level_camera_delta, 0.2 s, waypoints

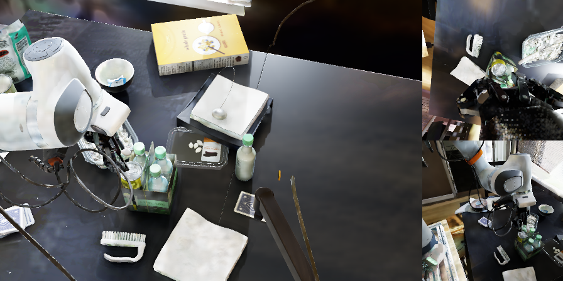R -196 837 570, 21 98 4, -28 2 96, 56. Camera 1037, 0 80 60, 100 0 0

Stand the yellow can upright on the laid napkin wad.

R497511502502501501511
